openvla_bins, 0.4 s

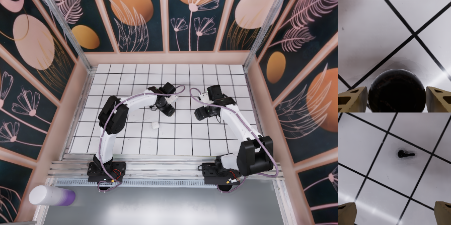R 196 0 944, -15 13 98, 91 -37 19, 72. L -14 -14 1056, 20 30 93, 74 58 -35, 50. Camera 947, -2 -49 -87

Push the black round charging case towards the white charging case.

128 128 128 128 128 128 197 147 152 127 128 136 142 121
